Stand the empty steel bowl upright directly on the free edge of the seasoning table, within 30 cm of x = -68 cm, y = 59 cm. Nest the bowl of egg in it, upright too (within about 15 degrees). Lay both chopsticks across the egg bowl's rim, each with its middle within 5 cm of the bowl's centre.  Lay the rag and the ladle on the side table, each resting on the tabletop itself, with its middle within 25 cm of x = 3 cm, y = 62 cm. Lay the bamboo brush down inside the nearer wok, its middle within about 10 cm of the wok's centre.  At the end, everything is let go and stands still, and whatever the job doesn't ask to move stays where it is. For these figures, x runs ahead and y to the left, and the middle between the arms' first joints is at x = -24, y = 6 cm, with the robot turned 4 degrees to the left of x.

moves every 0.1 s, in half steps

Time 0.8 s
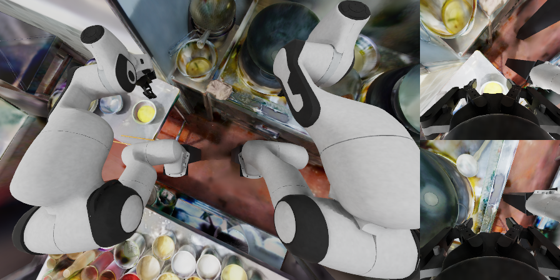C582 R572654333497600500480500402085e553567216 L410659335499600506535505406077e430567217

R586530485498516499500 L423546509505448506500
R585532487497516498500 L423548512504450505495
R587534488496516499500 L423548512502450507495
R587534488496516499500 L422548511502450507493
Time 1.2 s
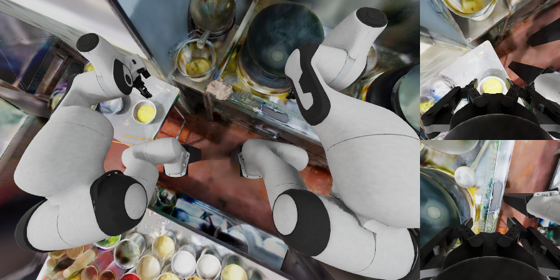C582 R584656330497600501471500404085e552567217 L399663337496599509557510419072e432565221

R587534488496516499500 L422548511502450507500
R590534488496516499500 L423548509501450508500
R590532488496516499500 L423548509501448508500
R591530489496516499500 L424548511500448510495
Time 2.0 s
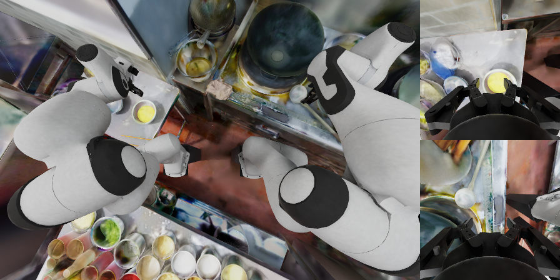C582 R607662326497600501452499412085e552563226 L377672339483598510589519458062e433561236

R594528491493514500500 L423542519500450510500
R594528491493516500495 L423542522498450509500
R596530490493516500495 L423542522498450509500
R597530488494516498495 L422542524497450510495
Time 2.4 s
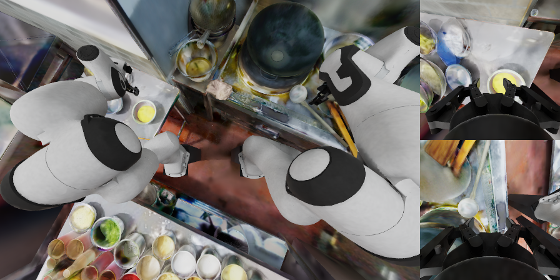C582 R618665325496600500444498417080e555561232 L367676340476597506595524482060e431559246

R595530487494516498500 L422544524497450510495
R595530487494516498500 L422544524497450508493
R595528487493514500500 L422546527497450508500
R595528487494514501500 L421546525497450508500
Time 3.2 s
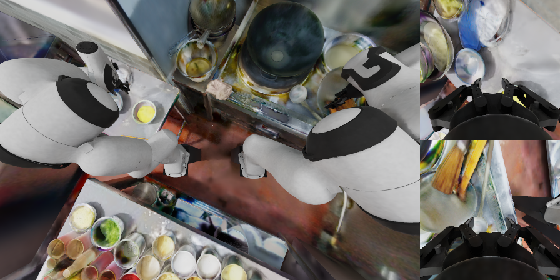C582 R642670320497600498429497429080e563560247 L345685344468594492590533530052e416561265

R590530493498518503500 L426542519491452508493
R596532492498518503500 L440536517492462507493
R603534490496520502500 L453530512492474504500
R607536488496520502500 L464524508493480502500
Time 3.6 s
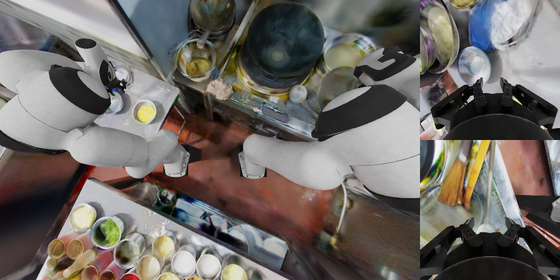C582 R654673318496600498422496437080e568560256 L338689347468594485582535545045e408563272

R589532492496516502500 L474518501493486502500
R590532493496516502500 L481512498495490504500
R593532493498518503500 L487510498495494504500
R600532490498520503500 L490508497495496504500
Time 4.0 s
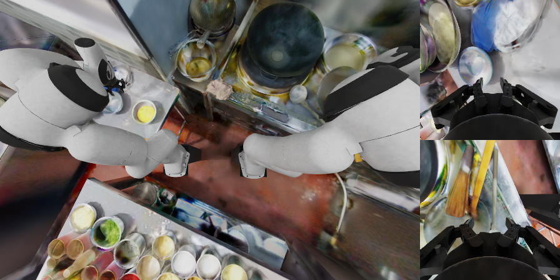C582 R666676317495600498416495446080e574563265 L336689347468593483580536548045e406564274

R586528490498516503500 L491510496494498501500
R590530488495516504500 L492510497494498501500
R590530488496516505500 L493510500
R597532488496518505500 L494508501
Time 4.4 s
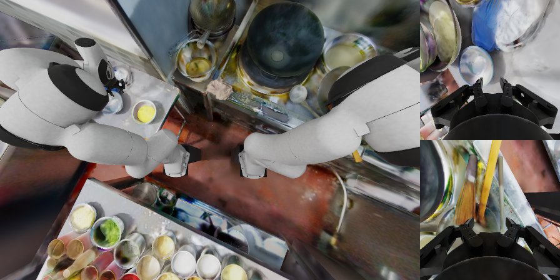C582 R678679315495600498411495454080e581566273 L335690347468593481580537548045e406565275

R584528488496514505500 L496506502
R587530488496516505495
R591530489496518505495
R593530490496518505500
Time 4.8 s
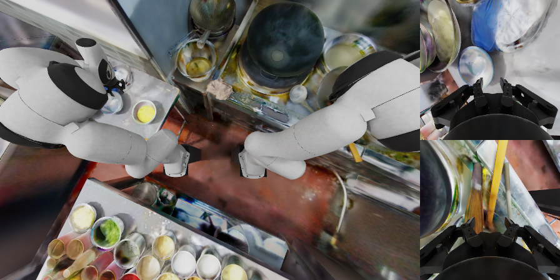C582 R690682313494600498407494463075e588572280 L335691347468593481580537548045e405565276

R583528490496516505500 L501496498
R573528493498514503500 L502496497
R562524497499512504500 L502496497
R551522499499510504500 L502496497
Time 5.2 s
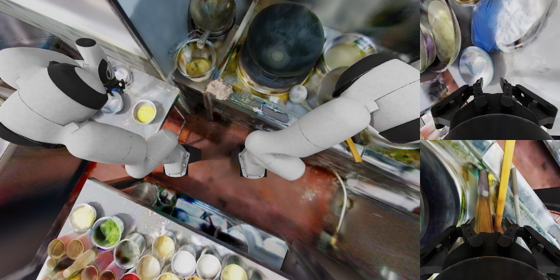C582 R700684311494600498405493469075e595578285 L335691347468593481580537548045e405565276

R544518501499510504500 L502496497
R536516502499508504500 L502496497
R530514503500508503500 L504496498
R528514503500508503500 L504496498
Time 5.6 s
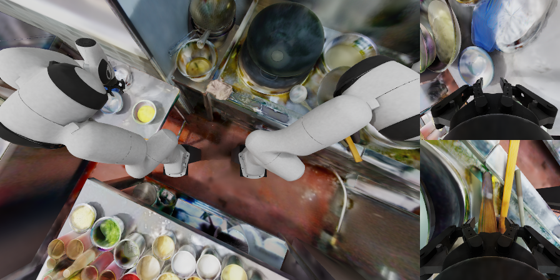C582 R705685310493600497404493472075e599581286 L335691347468593481580537548045e405565276

R525514504500508503500 L504496498
R523514502501510506500 L504496498
R520514503501508506500 L504496498
R518514503499508504500 L504496498
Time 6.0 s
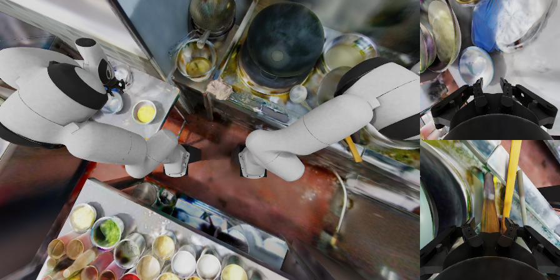C582 R708686310493600498404492473075e601583287 L335691347468593481580537548045e405565276

R512512504500506503500 L504498498
R508512506500506503500 L502498497
R502510507 L502500497
R504510505 L502502497
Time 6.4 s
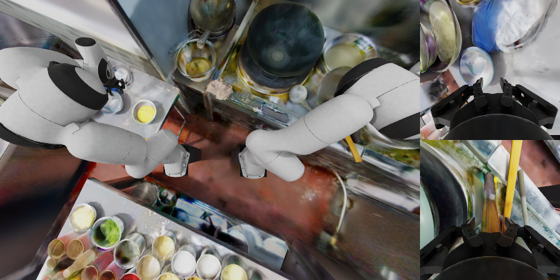C582 R708686310492600498404492475075e602584287 L335690347468593481580537548045e405565275

R505508504 L502502497
R504506501 L502502497
R503504500
hold
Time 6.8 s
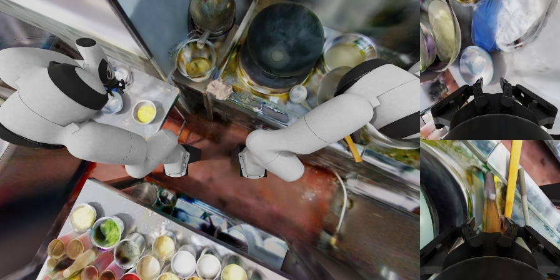C582 R709688310491600498403491476075e603586288 L335690347468593480580537547045e405565275

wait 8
R498512493499498502500
R500524487
R501552473498494506500 L490522510
R503576462498492509500 L481542518
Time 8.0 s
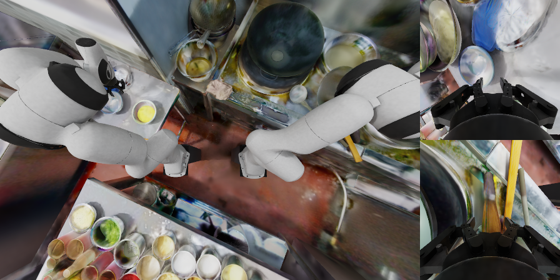C582 R709690309490599497403490476075e604587288 L335690347468593480580537548045e405565276

R506596452497490510500 L471560525
R506580462500490507500 L474558525
R510574470499490504500 L469570521
R512568481499490502500 L466574519
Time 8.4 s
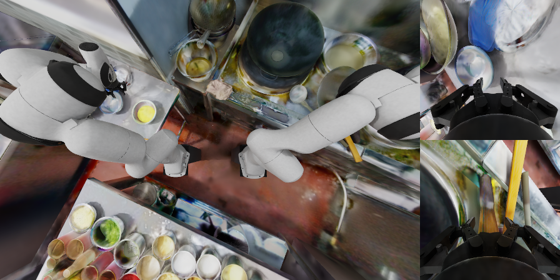C582 R708702303484599496404484475075e609591288 L333696346469593481580537547045e402567278

R510568490500490500500 L462576517
R506574495501492498500 L462576514
R506576495501492498500 L466566515
R503576492500492497500 L470556517
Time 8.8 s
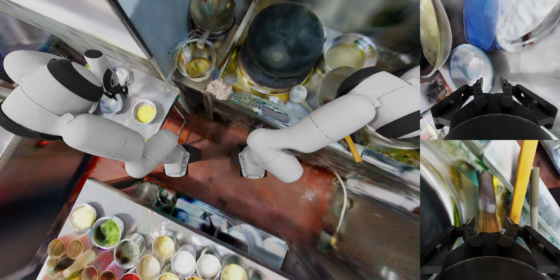C582 R707711303483598496405483474075e611595289 L331705345469593480581537547045e398570282

R503564492501492496500 L474540521
R502552494501494496500 L479528522
R502532494502494497500 L482520524
R502518494502494497500 L483516522
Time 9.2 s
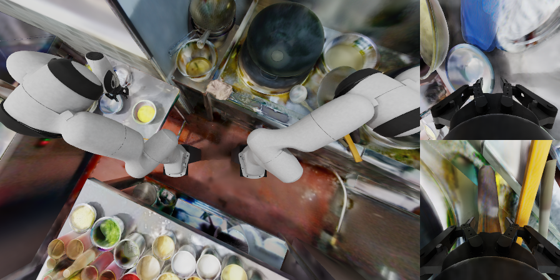C582 R707718302484599495405483474075e613598290 L330707345469593480581536547045e396571283

R505508494502494497500 L483516522
R505506494502494497500 L484516521
R504506495502494497460 L486516519500498503460
R504506495502492497460 L490516513502498501460
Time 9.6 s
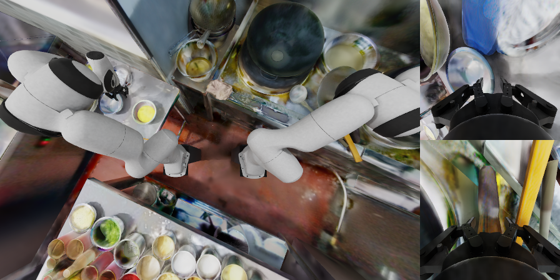C582 R707718302484599495405483473065e613598290 L328708347468593481580537547036e395572284

R502506497501494498460 L494512508500498500460
R500504497501496498460 L496504502500500500471
R500504497500498500460 L498498499500500500486
R501502498500500500460 L504496495500500500494
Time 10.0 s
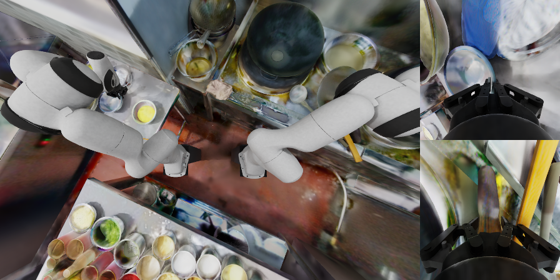C582 R707718302485599495405484472055e613598290 L327709348468593481579538548005e393574286

R500502500500500500460 L506496495500500500494
R500502500500500500460 L506496495500500500495
L506496495
L506496495
L506496495
L506496495
R500486500 L506496495
R500470500 L505496494
R500446500 L506496492
R500422500 L506496492
R498400499 L506482492
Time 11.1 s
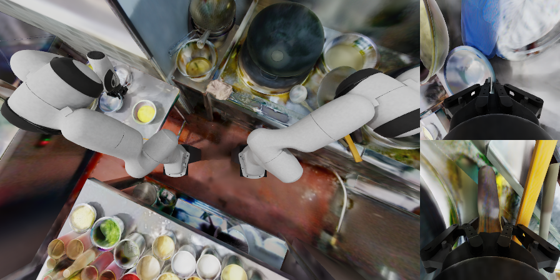C582 R708716302486599496405485472055e612597290 L327709349468593481579538548005e394573286

R495386496 L506468492
R492396494 L505448486
R490414493 L505432484
R489436492493500502490 L506426479
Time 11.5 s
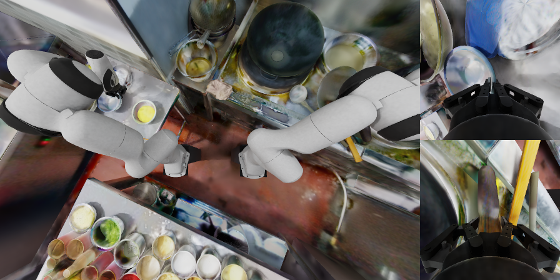C582 R709705303486599499405486471055e610592287 L327705348466592482579538548005e396572284

R489452492493500502490 L508428476
R489462492492500501490 L510438477
R489464492490500503490 L511450478496502495495
R489466492490500503490 L508460483496502495495
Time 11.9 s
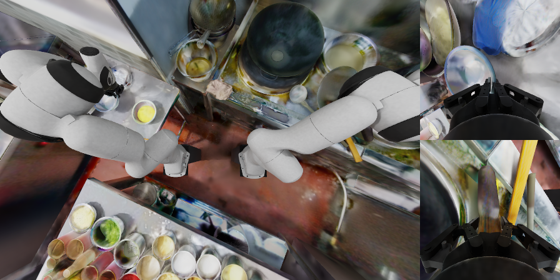C582 R709703303486599499405486471055e609591287 L328699346466592482578539548005e399569280

R488466493492500501490 L506462485496500495495
R489466494492500501490 L506466485498500493495
R489466494492500501490 L508470483498500493495
R491468496493502502490 L509470482498500493495
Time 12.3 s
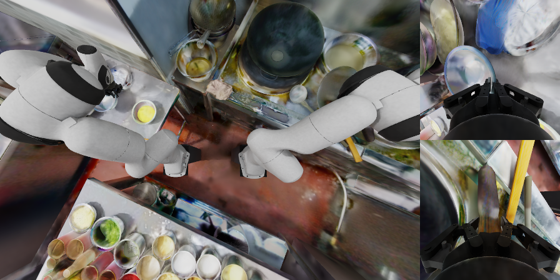C582 R708701302485599497406485470055e609590287 L328696345465592481578539548005e401567278

R492478497 L509472482498500493495
R496490499 L508476483498502493495
L506480485498502493495
R500508497 L505482486498500493495
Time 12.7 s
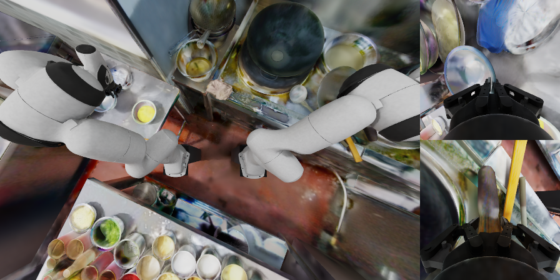C582 R707697302485599496405484471055e607589287 L328694344465592481578539548005e402566277

R500510497 L504484488498500493495
R501508498 L503484490498500493495
R503506500 L502486491
R504504501 L501488496
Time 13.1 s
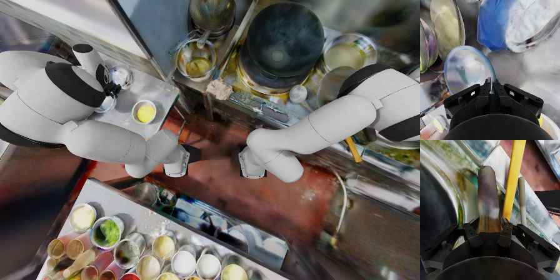C582 R707698301484599495405484472055e607589287 L328693343468593481579538548005e403566276

R506504502 L501494498
R506504502
R506504502 L503504502
R506504502 L503506502
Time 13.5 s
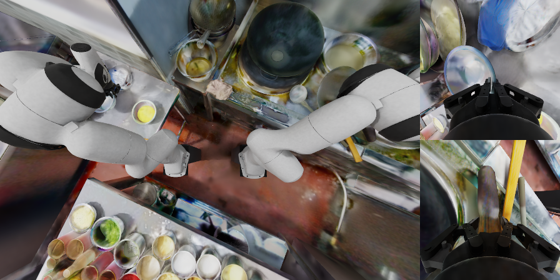C582 R707698301484599495406483472055e607589287 L329692343468593481580537548005e403566275

R506502502 L502504501
R506502502
R506500502
R506500502
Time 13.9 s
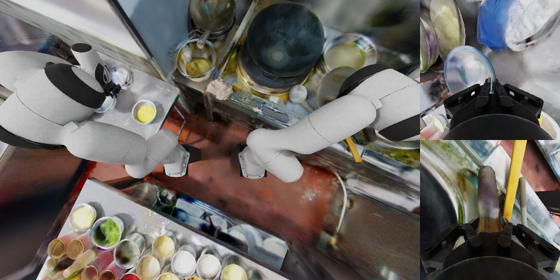C582 R707699301485599495405484472055e608589287 L329692342468593480580537547005e403566275

R503498502
L498502503
L498502503
L498502503
L498502503
L498502503
R488478513500498500490 L505496474502490501495
R474454528500494500490 L511490446502482501495
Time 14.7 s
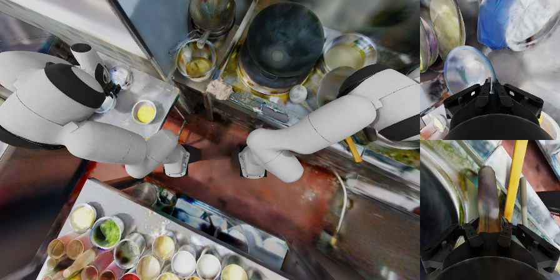C582 R708698302485599495406484471055e607589287 L329692342469593480579537549005e404565275

R465438536500494500490 L515484426502476501495
R451420545502492501490 L521476406500472503495
R442408547502492501490 L527468395500470503495
R436402545502492501490 L530462390500468503495
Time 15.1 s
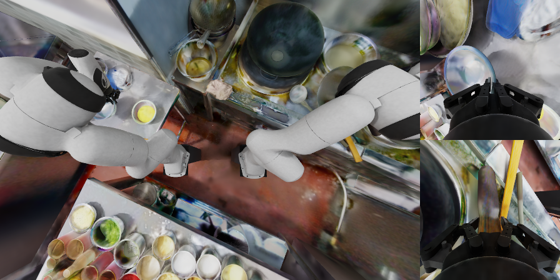C582 R705689310486599494407485467055e604586287 L330691331472593476573537558005e407563271

R443422529500494503490 L529466412500474503495
R441426525500494503490 L529468412502472504495
R438430523500494503490 L529472412502472504495
R435426526500494503490 L531474403502468504495
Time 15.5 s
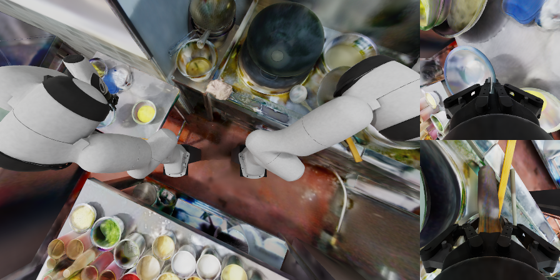C582 R700679316487599494408485464055e598581286 L333688319475593472565537567005e413561264

R440438523500494503490 L526478416503474502495
R438434526500494503490 L525478414503474502495
R437430527500492503490 L528478411503472502495
R433426532500492503490 L529478402502468504495
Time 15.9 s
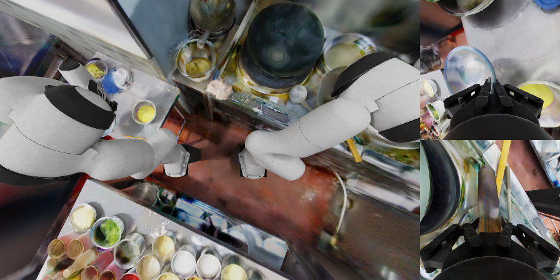C582 R695670321487599493409485461055e594577285 L336686306479593469556537574005e418560258

R441438525500492503490 L527480418502474504495
R437440533502490501490 L528482416502474504495
R434442538502488501490 L530482415502472504495
R428442546500484503490 L531484406502468504495
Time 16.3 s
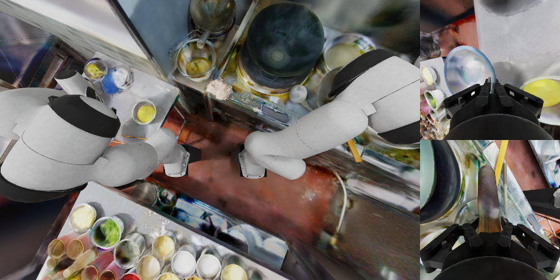C582 R689661327487599493411485456055e590574283 L338685294483592466546538580005e423559252

R435452536500486503490 L528484421503474502495
R430458543500484503490 L527486418503474502495
R428462546500480503490 L530486415504472505495
R423466552500478503490 L531488406502468504495
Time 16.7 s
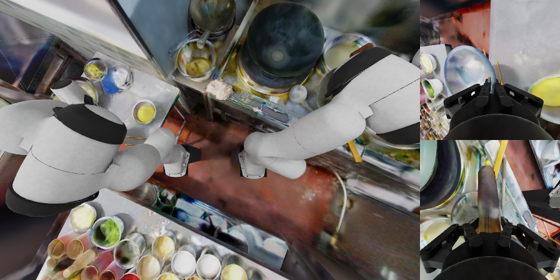C582 R681656336487599492415485449055e586572283 L341684282488593464535538586005e429559247

R433472542500480503490 L526488422504474505495
R431478545500478503490 L526490419504474505495
R428484546499474502490 L526490416504472505495
R421486551499470502490 L528492406501470506495
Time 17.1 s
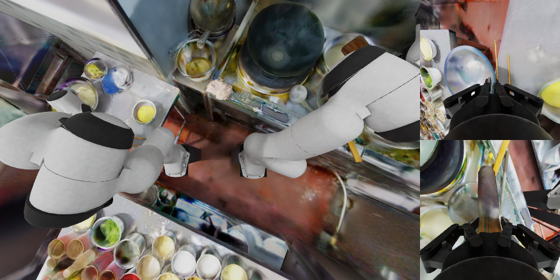C582 R673654345488599490421485441055e583571284 L344683271493593464523537590005e434560243

R431488541502472501490 L523492422501476506495
R427490543502470501490 L523492420500476507495
R427492543500468503490 L524492415500474507495
R422492547500464503490 L524492402497472508495
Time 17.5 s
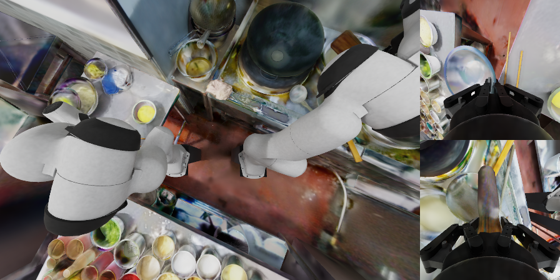C582 R665653354490599489428485432055e581571285 L347683259499593464511536593005e440561240

R432492537500470503490 L518492416497478508495
R430492540500468503490 L520492414497478508495
R430490543502468501490 L521492413497476508495
R428490549502464501490 L522494404497472508495
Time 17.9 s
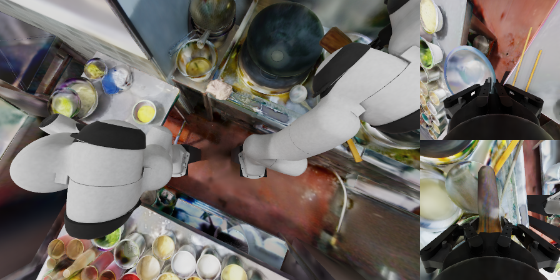C582 R656654363491599487437484424055e578571287 L349683247504593464499536593005e444562239

R439488537502470501490 L519494419497478508495
R437488543502468501490 L518496416497478508495e541516479
R439488547502466501490 L521498413495476506495e537516481
R435488556502464501490 L524500405495472506495
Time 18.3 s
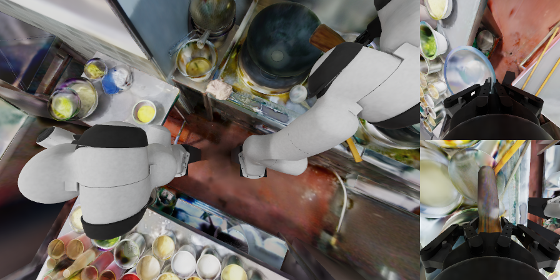C582 R647654371492599487448484416055e576571288 L352683235508593465487536592005e447563238

R446490545502470501490 L521500423495478506495
R445492549500468500490 L520504420495476506495
R447494553499466502490 L520506417495476506495
R443496562497464500490 L522510408495472506495
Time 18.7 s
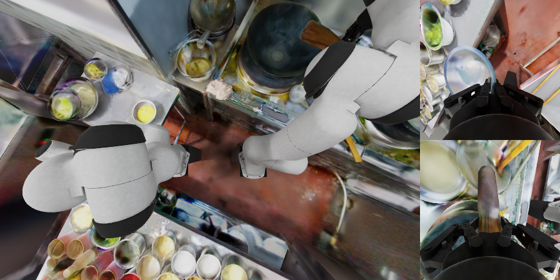C582 R638653379494599487459486410055e574571290 L355684223513593466476536590005e449564239

R454498551497470500490 L518508423495478506495
R451500555497468500490 L515514421495478506495
R449500557497466500490 L512518418494476505495
R443498562497464500490 L510522410494474505495
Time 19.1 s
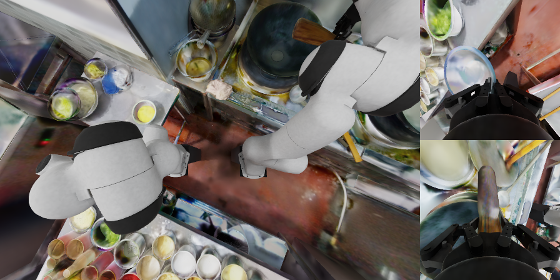C582 R630653388495599486471486405055e573573294 L359685213516593468464536586005e450564239

R454496551497470500490 L506522422494478505495
R452496554497470500490 L504526415493476502495
R449494557497468500490 L502530408492474501495
R445494563497464500490 L502534398492472501495
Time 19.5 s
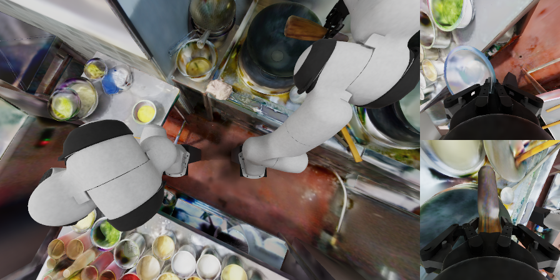C582 R622653397497599486483486402055e572576299 L362688203519594472453534581005e448563240

R455494553496468499490 L499532412490478500495e424484488
R452496557497468498490 L502534408491478498495
R450498560498466499490 L504538405491476498495
R444498568497464500490 L504540398491474498495
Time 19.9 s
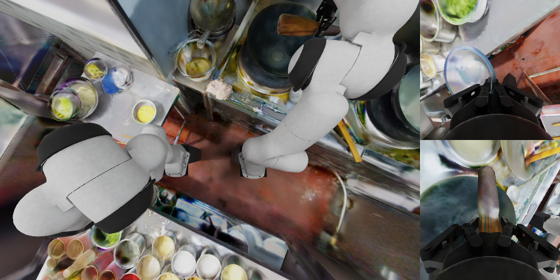C582 R614653406499599486496486401055e571580304 L365692192523594475443534575005e440562239

R453498555497470500490 L502534411490478500495
R457514553496470499490 L506536406490478497495
R460530553498470499490 L507538405490476497495
R456542555497468500490 L507542398491472498495
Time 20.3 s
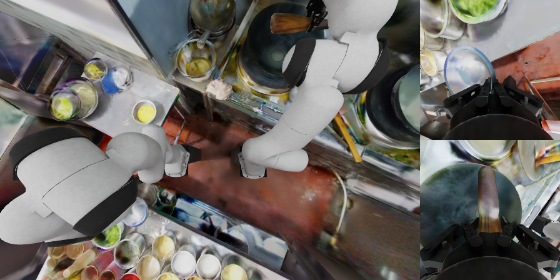C582 R607656414501599485508485401055e569585309 L367696181525594477434535567005e430560237

R465536543498474499490 L505536414492476497495
R476552535498480499490 L507536415492476497495
R488566523500484497490 L506536416494478495495
R495574516501486498490 L506536416495480496495
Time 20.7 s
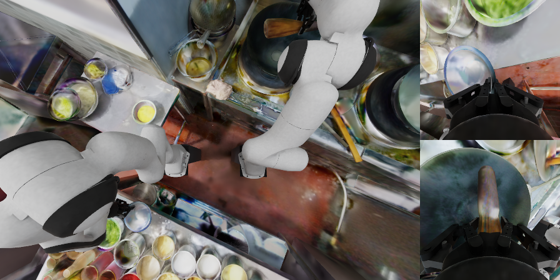C582 R603664419502599484515484402055e569589314 L369701171529594480426535557005e418561236

R497566510500488500490 L506532422495484496495
R496560502500490500490 L504522438495492496495
R495548496500490500490 L500514457495496496495
R495536496500492500490 L495508474
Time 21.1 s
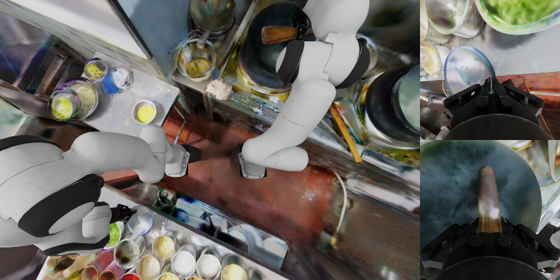C582 R603674420502599484516484403055e569592316 L370704164531593481423537552005e409562235

R495528494500492500490 L492504481
R495522494500492500490 L492504484
R494520495500492500490 L494504485
R494518495500492500490 L495504486
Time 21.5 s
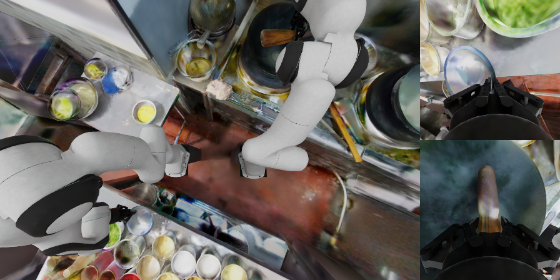C582 R603678420502599484516484403055e569593317 L370704163531593480423536552005e408562235

R494518495500492500490 L498504489
R494518495502492501490 L499504492
R494516495503492500490
R494510495502492501490
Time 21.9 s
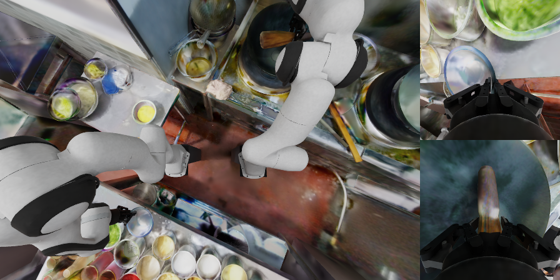C582 R603681420502599484516484403055e569594317 L370704162531593480423538552005e406563235

R495504494500492500490 L498498503
R495498494500492500490 L498498506
R494498495500492500490 L499498504
R494498495500492500490 L500498503
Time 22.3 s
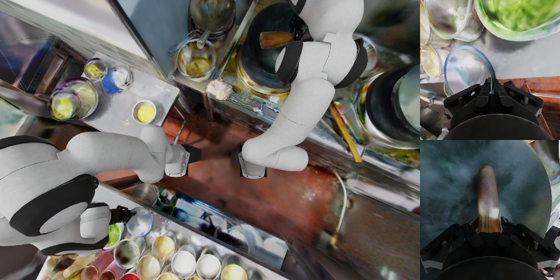C582 R603682420502599484516484403055e569594317 L369704162532593479423538552005e405563235

R495498494500492500490 L502498504
R495498494500494500490 L502498504
R495496494 L500498503
R498496493 L500498503
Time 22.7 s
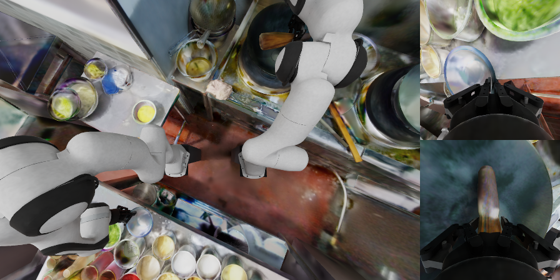C582 R603682420503599484519484403055e569594317 L369704162532593479423538552005e405563235

R498494493 L499498504
R499492494 L499498504
R501492496 L499498504
R500496497 L499498504
